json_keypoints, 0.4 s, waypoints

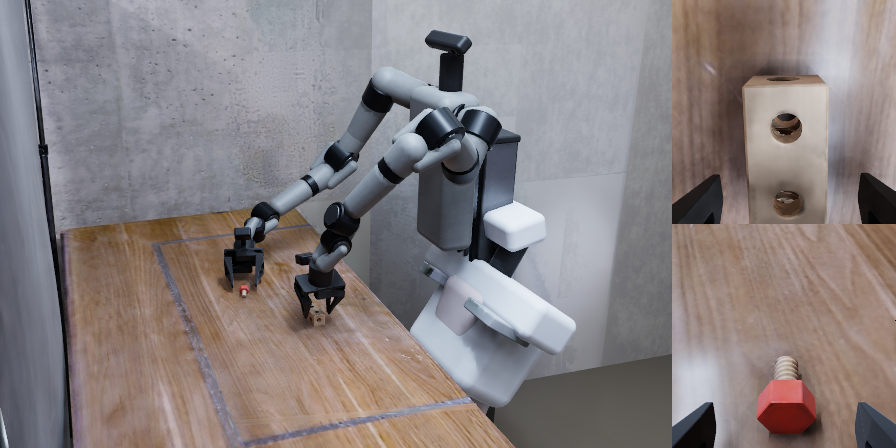R 534 -31 25, 23 87 -43, 97 -26 0, 56. L 416 199 32, 2 -23 -97, -100 -6 0, 56. Camera 927 1693 824, -33 -88 -34, -94 35 0
{"right": {"points": [505.7, -135.6, 76.1, 497.4, -21.0, 24.7, 570.4, -40.5, 25.0]}, "left": {"points": [414.5, 226.0, 148.6, 378.7, 196.1, 31.8, 454.1, 201.0, 31.9]}}

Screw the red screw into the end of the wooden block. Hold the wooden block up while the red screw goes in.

{"right": {"points": [507.7, -136.4, 76.7, 497.9, -21.9, 25.5, 571.1, -40.8, 24.9]}, "left": {"points": [413.0, 228.1, 148.7, 377.0, 198.5, 31.7, 453.4, 203.7, 31.9]}}
